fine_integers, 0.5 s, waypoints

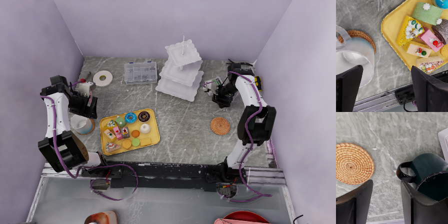R 356 -286 109, 7 32 -95, 99 -14 3, 44. L 237 375 153, 32 -24 -91, -31 -94 14, 72. Camera -161 -13 972, 46 1 -89, 4 -100 1
35579,-28565,10914,-21965,-19246,-3963,4416,23730,37491,15257,28619,-4239,5391,7214

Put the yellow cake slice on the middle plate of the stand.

46579,-33763,12419,-24806,-13445,-6512,3893,17683,31335,11425,25552,-7988,10685,7658
